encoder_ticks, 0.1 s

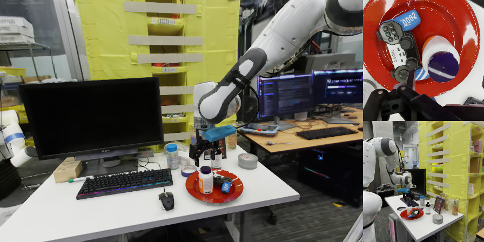R joints 6 14 9 -126 -2 140 17, 539 149 140, 1 0 -100, 0 100 0, 88. Camera 17 614 521, 80 -54 -26, -58 -82 -6
2120,2206,2153,619,2027,3645,2238,88

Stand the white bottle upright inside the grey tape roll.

2120,2209,2153,619,2027,3644,2237,88
